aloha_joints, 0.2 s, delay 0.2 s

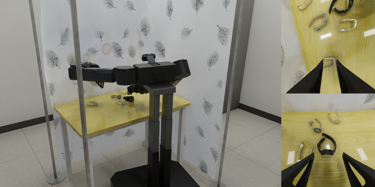R joints -56 12 96 -111 -9 -90 89, 518 12 86, 71 14 -69, 19 -98 0, 75. L joints 86 -49 -91 75 81 -56 -66, 597 256 149, 4 -25 -97, -99 -12 -1, 35. Torso joints 118. Base. Camera -1331 667 794, 87 -34 -34, -37 -93 0
[1.506, -0.847, -1.594, 1.311, 1.406, -0.979, -1.148, 0.35, -0.981, 0.209, 1.678, -1.939, -0.159, -1.564, 1.552, 0.75, 0.118, 0.000, 0.000, 0.000]

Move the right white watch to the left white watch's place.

[1.497, -0.847, -1.594, 1.306, 1.380, -0.979, -1.131, 0.36, -0.964, 0.209, 1.679, -1.945, -0.115, -1.564, 1.553, 0.76, 0.115, 0.000, 0.000, 0.000]
